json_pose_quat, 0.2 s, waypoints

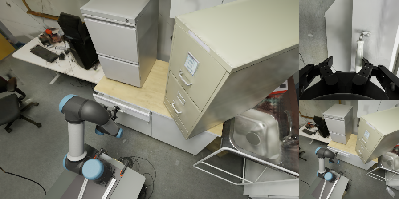R 487 187 -103, 55 3 -84, 83 4 55, 70. Camera 43 -382 1114, 49 25 -83, 44 -90 -1
{"arm": {"position": [0.487, 0.187, -0.103], "rotation": [0.197, 0.662, 0.693, 0.209], "gripper": 0.070}}

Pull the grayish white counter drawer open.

{"arm": {"position": [0.436, 0.185, -0.101], "rotation": [0.161, 0.672, 0.703, 0.169]}}
